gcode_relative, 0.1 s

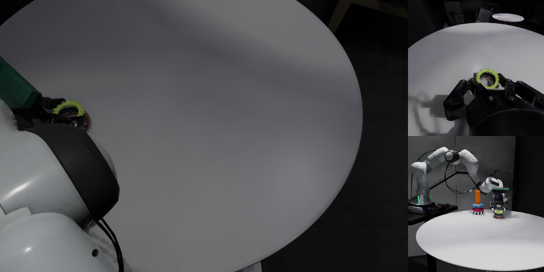R 761 27 47, 35 -75 -56, -91 -42 0, 65. Camera -2 -7 938, 55 -19 -81, -34 -94 -1

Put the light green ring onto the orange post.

G91 G1 X-5.5 Y1.3 Z13.2 A0.0 B0.0 C0.0 S24.5
